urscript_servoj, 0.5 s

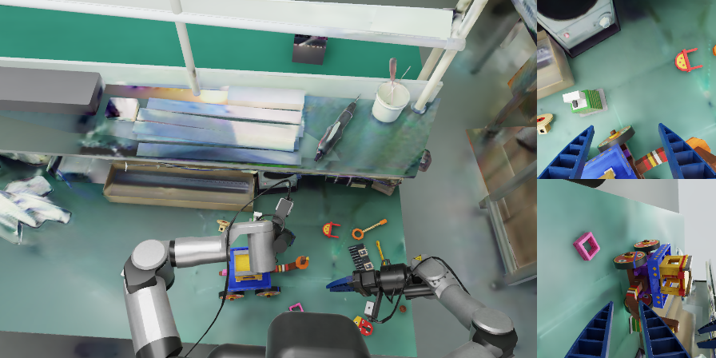R joints -45 -70 76 -78 21 -57 -117, 296 -160 150, -10 86 -50, 12 51 85, 27. L joints -74 43 -69 -106 49 73 28, 454 22 218, 47 -18 -87, -35 -94 0, 68. Camera 57 56 1356, 45 1 -89, 6 -100 2
servoj([-0.7858, -1.2147, 1.3298, -1.3606, 0.3589, -1.0025, -2.0464]) # right
rq_move(188) # right
servoj([-1.2846, 0.7540, -1.2064, -1.8447, 0.8483, 1.2736, 0.4910]) # left
rq_move(86) # left

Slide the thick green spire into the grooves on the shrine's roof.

rq_move(186) # right
servoj([-1.1268, 0.6979, -1.2677, -1.5123, 0.6990, 1.0656, 0.4600]) # left
